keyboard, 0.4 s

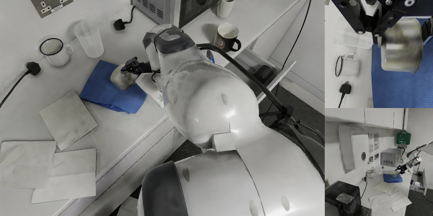R -128 659 480, -77 57 28, 54 82 -19, 58. Camera 741, 0 89 46, 100 0 0

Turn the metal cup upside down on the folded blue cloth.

> z14
